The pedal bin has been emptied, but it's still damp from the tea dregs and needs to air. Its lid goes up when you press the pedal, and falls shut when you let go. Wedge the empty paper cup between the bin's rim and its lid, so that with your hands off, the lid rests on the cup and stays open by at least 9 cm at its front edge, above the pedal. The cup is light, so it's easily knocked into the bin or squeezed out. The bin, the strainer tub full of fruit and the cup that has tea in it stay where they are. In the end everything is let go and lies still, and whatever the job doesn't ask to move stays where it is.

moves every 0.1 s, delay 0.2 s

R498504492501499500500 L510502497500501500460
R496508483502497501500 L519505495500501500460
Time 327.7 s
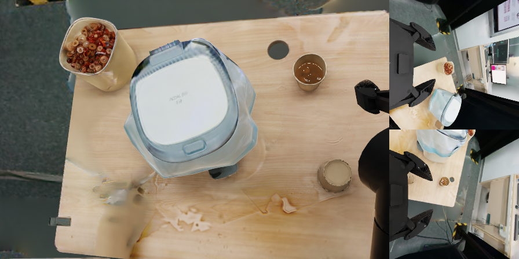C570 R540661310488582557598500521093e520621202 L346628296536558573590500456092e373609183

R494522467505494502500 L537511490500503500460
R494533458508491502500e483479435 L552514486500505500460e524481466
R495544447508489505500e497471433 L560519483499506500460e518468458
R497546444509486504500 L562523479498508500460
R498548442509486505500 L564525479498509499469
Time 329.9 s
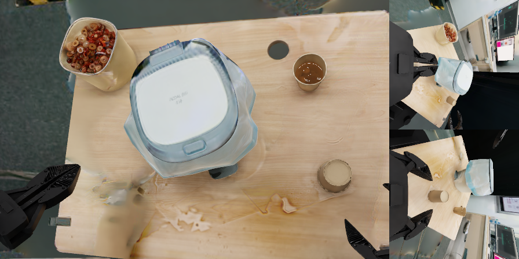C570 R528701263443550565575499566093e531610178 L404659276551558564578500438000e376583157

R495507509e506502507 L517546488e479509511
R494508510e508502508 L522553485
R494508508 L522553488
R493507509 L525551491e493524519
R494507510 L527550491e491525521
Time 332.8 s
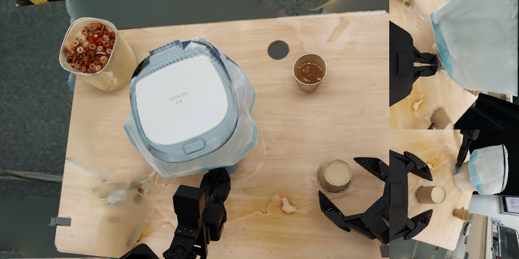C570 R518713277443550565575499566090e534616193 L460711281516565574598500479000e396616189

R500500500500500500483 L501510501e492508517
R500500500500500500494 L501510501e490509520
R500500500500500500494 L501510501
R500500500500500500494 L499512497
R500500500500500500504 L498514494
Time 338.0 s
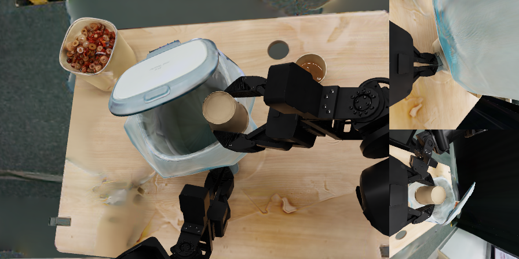C570 R471653296416550521524499597059e552608202 L461718283516564575598500480000e393621200

R500505499 L497506494
R500500500 L497506494
R500500500500500500500 L498506494
L498506494
L497506494
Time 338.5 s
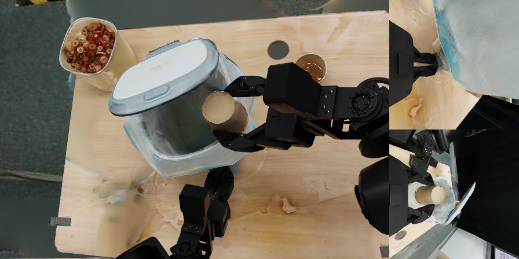C570 R470653296416550521524499597059e552608202 L461718283516564575598500480000e393621200

L497506494
L498506494
L498504494
L497502494
L498500494
L498500494e490502507
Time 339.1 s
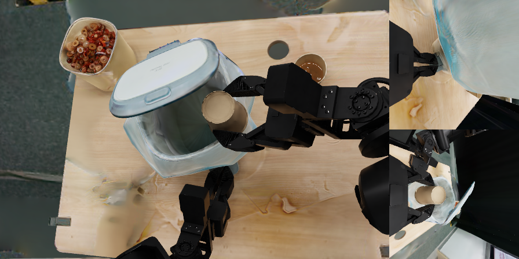C570 R470653296416550521524498597059e552608202 L461717283516564575598499479000e392621201

L498500494e488502509
L499498496
L500495497
L500492498
L500488495e488500503
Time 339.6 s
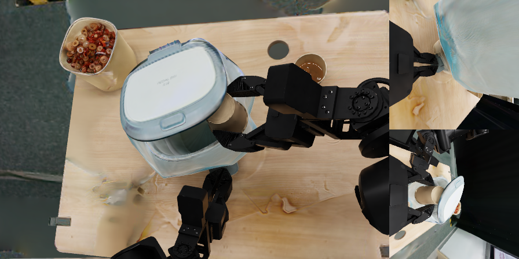C570 R470653296416550521524499597059e552608202 L460716281516565574598500479000e388621202

L499486493e485499502
L502490496
L502495499
hold
hold
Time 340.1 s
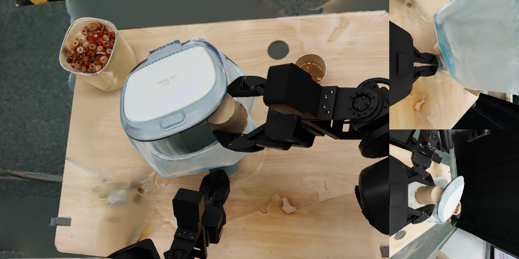C570 R470653296416550521524499597059e552608202 L460712279516565574598500479000e384621202

hold
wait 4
R500500500500500500534 L498500496
R500500500500500500534 L496500493
R500500500500500500526 L491499488501503500500
R500500500500500500511 L487497485502506499500
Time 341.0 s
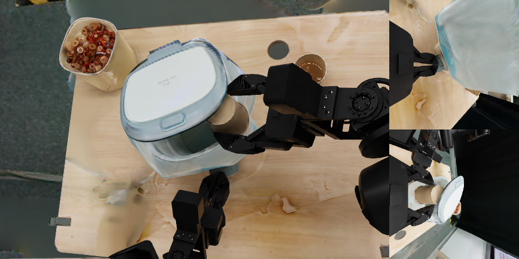C570 R470653296416550521524499597082e552608202 L459712277516566574598500479000e381620201

R505498499 L483498484502508499500
R511496497 L481497486502509500500
R523492494 L478497489503509500500
R531488492 L478496491503509499500
R538487492 L477497492502509499500
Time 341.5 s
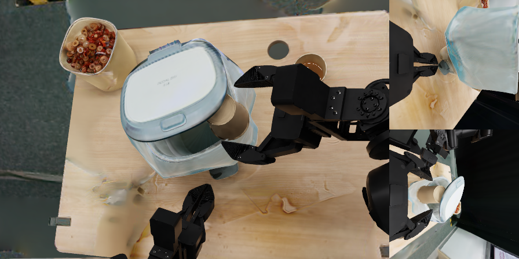C570 R475652295416550521524499597093e554606199 L450710271526563573594500466000e370616199

R540486491 L477496494502508499500
R535488492 L480497496502506500500
R530490493 L484498498501504500500
R520494495 L490498500
R513497497e499499495 L493498501501502499500
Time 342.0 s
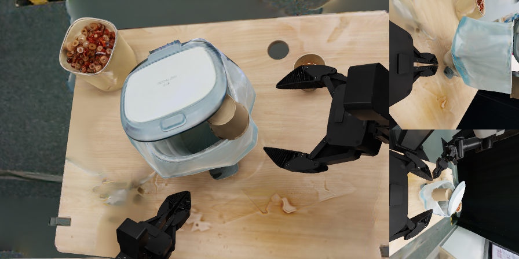C570 R492645290416550521523498597093e559599194 L440709267536560571589500455000e358611200

R506498498e497502497 L498498501
R502499500
hold
hold
hold
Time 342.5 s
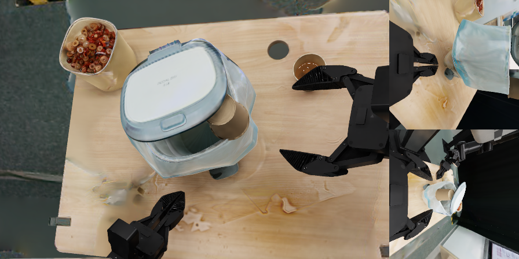C570 R495645290416550521524498597093e560598192 L438709267537560571588500453000e356610201

hold
hold
hold
hold
hold
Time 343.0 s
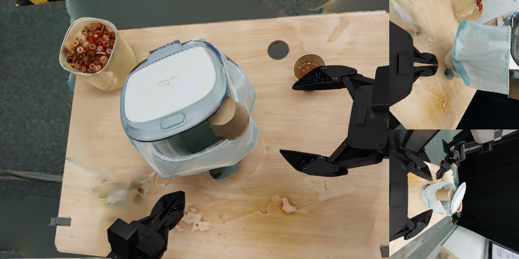C570 R495645290416550521524499597093e560598192 L438709268538560571588500453000e356610201

hold
hold
hold
hold
hold
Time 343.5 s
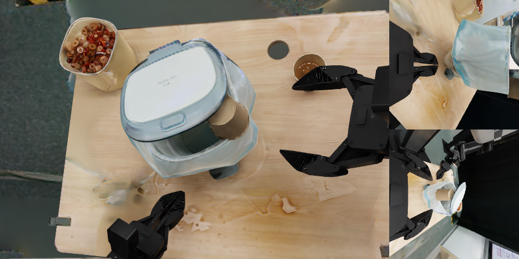C570 R495645290416550521524499597093e560598192 L438709268538560571588500453000e356610201

done
